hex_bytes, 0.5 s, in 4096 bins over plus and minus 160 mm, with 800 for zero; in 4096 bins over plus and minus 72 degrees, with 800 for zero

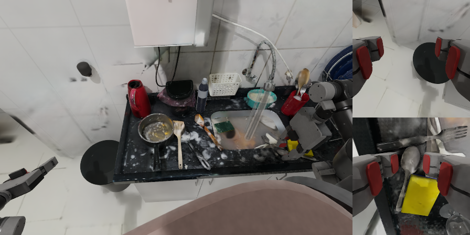R 534 764 392, 0 100 0, 2 0 100, 55. L -636 751 312, -32 67 66, 90 0 43, 106. Base. Head -24 52. Camera 776, 0 78 63, 100 0 0

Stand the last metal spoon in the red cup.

8108128387FE7F97FF8B7800800800800800800000800800800800800
